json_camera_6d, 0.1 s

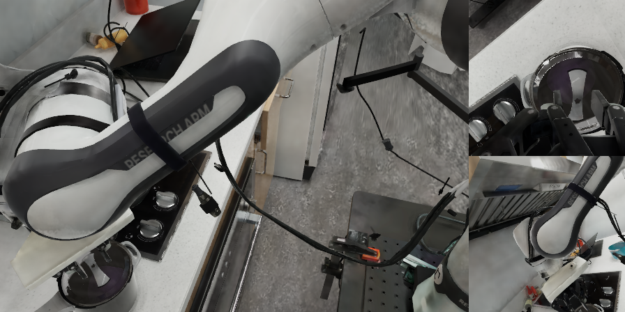R -215 162 621, 12 67 73, -78 52 -35, 36. Camera 665, 0 -71 -70
{"arm": {"position": [-0.215, 0.162, 0.621], "rotation": [0.618, 0.525, -0.585, -0.777, 0.523, -0.352], "gripper": 0.036}}

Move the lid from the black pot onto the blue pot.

{"arm": {"position": [-0.216, 0.166, 0.624], "rotation": [0.619, 0.529, -0.580, -0.778, 0.514, -0.362], "gripper": 0.036}}
